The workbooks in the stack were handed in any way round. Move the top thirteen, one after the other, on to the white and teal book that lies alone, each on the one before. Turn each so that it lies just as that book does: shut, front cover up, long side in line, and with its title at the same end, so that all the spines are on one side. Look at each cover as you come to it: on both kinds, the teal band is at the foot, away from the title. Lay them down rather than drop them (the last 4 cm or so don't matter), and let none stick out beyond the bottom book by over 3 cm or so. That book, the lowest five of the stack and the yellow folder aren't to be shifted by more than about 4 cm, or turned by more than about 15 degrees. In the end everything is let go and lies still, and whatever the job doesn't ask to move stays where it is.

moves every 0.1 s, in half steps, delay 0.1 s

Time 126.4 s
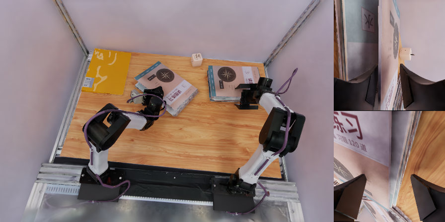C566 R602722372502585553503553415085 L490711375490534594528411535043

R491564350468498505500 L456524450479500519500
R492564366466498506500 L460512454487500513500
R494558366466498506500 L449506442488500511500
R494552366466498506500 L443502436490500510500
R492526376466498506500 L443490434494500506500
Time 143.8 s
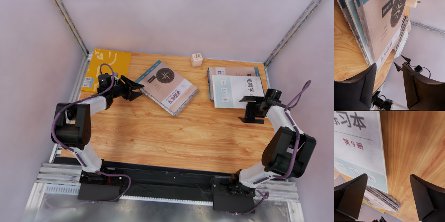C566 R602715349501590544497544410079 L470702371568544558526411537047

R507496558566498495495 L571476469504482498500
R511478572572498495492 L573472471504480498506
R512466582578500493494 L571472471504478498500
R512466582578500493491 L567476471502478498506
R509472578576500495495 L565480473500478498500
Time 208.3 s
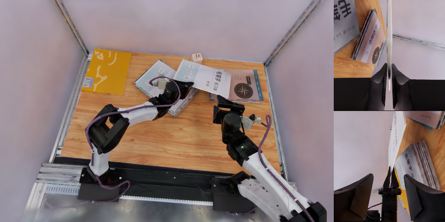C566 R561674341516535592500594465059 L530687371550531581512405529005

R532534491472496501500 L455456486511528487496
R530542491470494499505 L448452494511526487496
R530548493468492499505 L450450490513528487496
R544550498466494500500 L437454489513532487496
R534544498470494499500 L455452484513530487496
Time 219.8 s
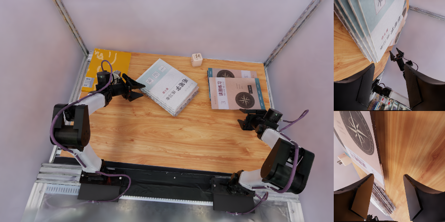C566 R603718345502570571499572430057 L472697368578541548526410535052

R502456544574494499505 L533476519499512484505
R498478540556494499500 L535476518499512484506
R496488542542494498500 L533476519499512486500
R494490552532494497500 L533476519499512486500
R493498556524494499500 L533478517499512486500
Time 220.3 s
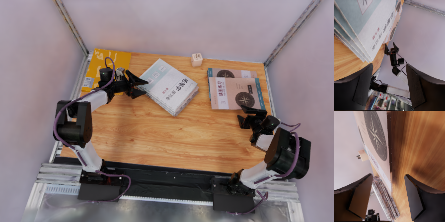C566 R605720351503547588499588453061 L476693370583536544522408533058

R493494568518494499500 L533478517499514484505
R494482580518496497500 L531480517499514484505
R495478566518498497460 L531478517499514484506
R494486546516498499460 L531478517499512486500
R495496518518500501460 L533476517499512486500
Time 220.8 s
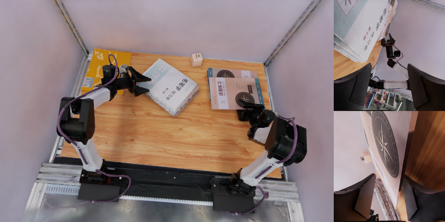C566 R604721361501543590500590457037 L480691372586531540519407532064

R496488510524500499476 L533478517499512486500
R496472508526500499481 L533478517499514486505
R494470498518498499486 L531480515499514486505
R488472493508498502488 L531480515499514486506
R486466491502496502490 L531480513499512486500
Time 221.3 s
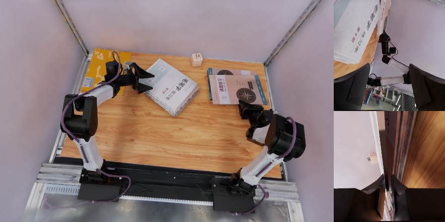C566 R605718364502534594500594466011 L485687374590525535515406530070

R486448497500496502490 L531480515499512486500
R486438501498496502491 L531480515499512486500
R458454492492484508493 L531480517499514486505
R431466485489472513495 L531480515499514486505
R431476485493470514495 L525484511499512488500
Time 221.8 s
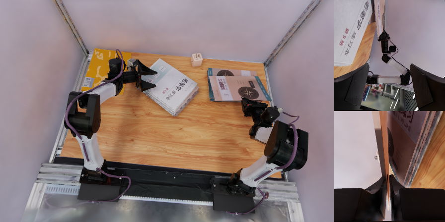C566 R605708364502533594501594467006 L489685376593520531511405529074

R411466484497462516495 L522488509498510490500
R399458485501458516495 L520488509498510490500
R389446483503454518495 L521488511500510490500
R381436481505450518495 L522490509500510490500
R385428483507450518495 L522490509500510490500
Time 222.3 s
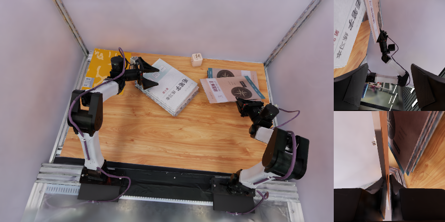C566 R593704361486537592501593463006 L491682378595516527508405529076

R393422485511454518495 L520490509500510490500
R385414485513450517495 L520490509500510490500
R381410481515448517495 L518490509500510490500
R389410483517450517495 L518492507500510490500
R397404485519452517495 L518492507500510490500
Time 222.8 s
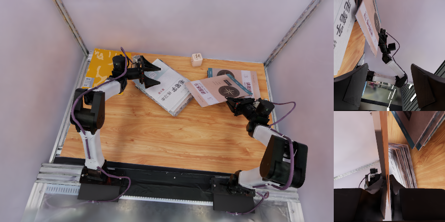C566 R576697358464537585501592460006 L493681378596512524505404528076

R399400485519454517495 L516492507500510492500
R399402485519454515495 L516492507500510492500
R397400481519454515495 L514494507500510492500
R403402478519454515495 L514496505500510492500
R411410476519456515495 L514500505498510492500
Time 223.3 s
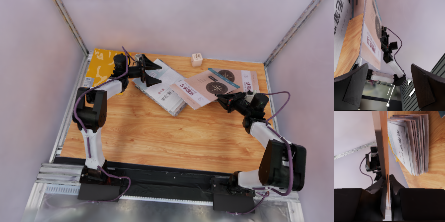C566 R559687356442531575503593464006 L495679379598508520502404527076

R425418477517462513495 L512500505498508494500
R435424479517464513495 L512498505500508494500
R443430483517466513495 L512500505500508494500
R449432484517468513495 L512500505500508494500
R453438486517470511495 L512504505498506496500
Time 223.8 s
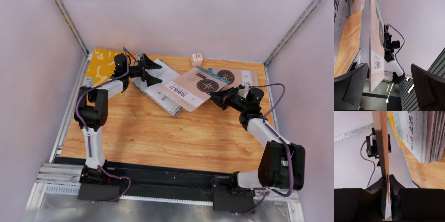C566 R550680355431527567504594466006 L496679379598505518500404527076

R457448486514472509495 L510504506498506496500
R463456488512476509495 L510502506498506496500
R465462490510476510495 L510504508498506496500
R468466491508476510495 L510506508498504496500
R466464494508474510495 L508508506
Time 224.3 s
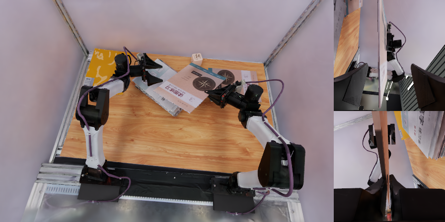C566 R546676354425523562504595469006 L496679380599503516499404527076

R470466493510476508495 L506504502
R474468491510480508495
R477474489508484508495 L500494502
R479476489508484506495
R481476489508486506495
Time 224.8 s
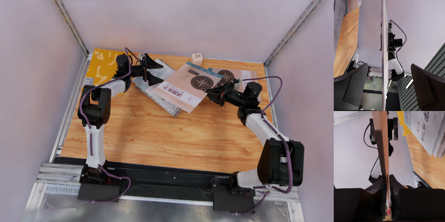C566 R544674354422522559504595470006 L497679380599502515498404528076

R482476491508486506495
R484478493508488506495
R490480496508490504495
R496486498508496502495
R500492500
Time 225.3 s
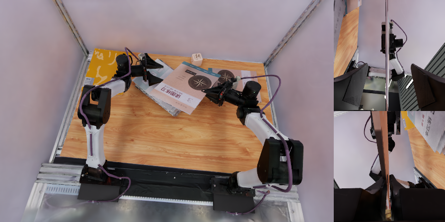C566 R541672353418518554503596473006 L497679380599502515498404528076

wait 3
R502504500
R502504500
R502504500
R502504500
R502504500
hold
R502504500
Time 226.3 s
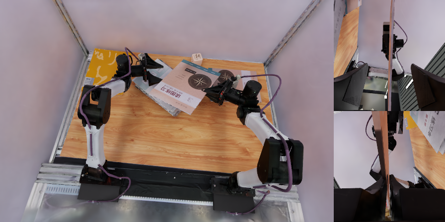C566 R541671353418517554503597475006 L497679380599502515498404529076

hold
hold
hold
hold
R500504498
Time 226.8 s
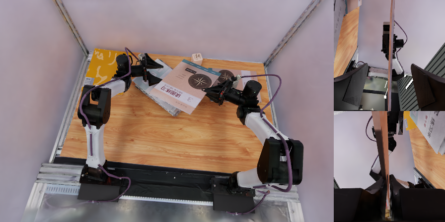C566 R542671353418517555503597474006 L497679380599502515498404529076

hold
hold
hold
hold
hold
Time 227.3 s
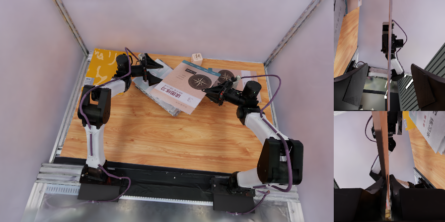C566 R542672353418518555503596473006 L497679380599502515498404529076

hold
L521496485
L545490470500500498500
L564488457
L576478447
L558464457504498496489
L537454472508496496489
L512458489508494496460
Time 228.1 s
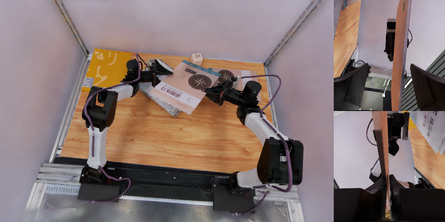C566 R542671353418518555503596474006 L509682373599504512500405531070

L502468496506494496460
L496476496502496496460
L496478496502496496467
L494478496502496496476
R500492502 L496482494502498498490
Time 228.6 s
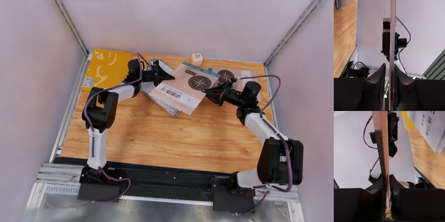C566 R542673353418519554503596471006 L511679372599503513498404530005

R500488504 L496484494
R500488504 L498484496502500498495
R500490506 L498488498502500498495
R504492504504500500520 L500490498
R508494502502500500520 L500492498
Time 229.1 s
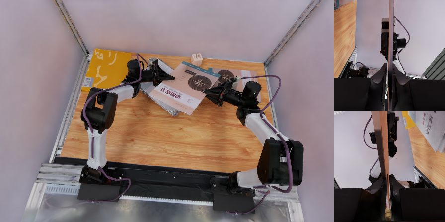C566 R541672352418518554503596473007 L511678372599502514498404529005

R531490485500500500538 L500494498
R555492466496500500522 L500492500
R556496463494498500515 L500490500
R564508453488498501516 L496494508504486504495
R562522443484494503515 L493500516508472508495
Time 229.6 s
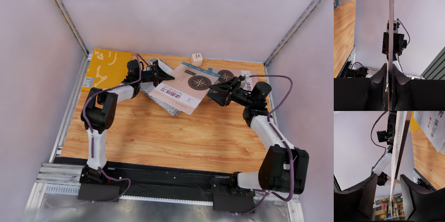C566 R548665350419514557503598481047 L511678372599502514498405530005

R548532450480494503511 L493504516508472508495
R528536461478494503500 L487506519507464512495
R505542472476492505500 L483514519507458516495
R497544478476492505500 L475522515505450518495
R497540482478494505500 L471520517507446520495
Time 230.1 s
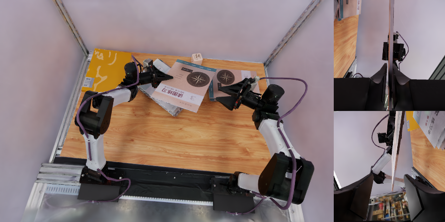C566 R556663345419514557504598482059 L507678372594507535497404527005

R497538484478494505500 L471518521509444520495
R497538486480496505500 L471520521509444522495
R499534488480496505500 L471522519509444522495
R500530492484498505500 L469522519509442522495
R502522496488498505500 L467520520509442522495
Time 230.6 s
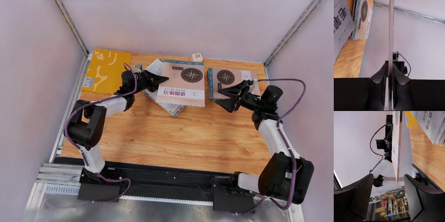C566 R555665344418516555504598478059 L502680373579515560500403525005

R502516500492500502500 L465516520509442522495
R502508502 L463514520511442522495
L459512520511442522495
R502498502 L457512518511442522495
R502498502 L455510518511442522495
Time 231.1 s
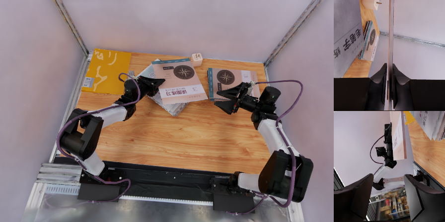C566 R555668343417517553503596473059 L497683373554521581504403523005

L455508516511440522495
L457506514511444522495
L465502514511454518495
L464502512509454518495
L464502510509452518495
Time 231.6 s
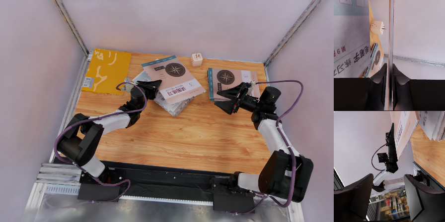C566 R555668343417517553503596473059 L491685373525523594509403521005

L472500507509460516495
L478500505509462516495
L482500505509460516495
L488502505507464516495
L496502506507470514495
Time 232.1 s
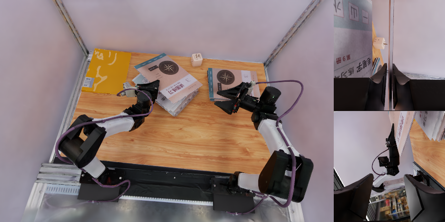C566 R555668343417517554503596473059 L489685372506521598511403520005

L497504512505478512495
L495504518502484508495
L499504520502488506495
L503504518502492506495
L507506518502494506495
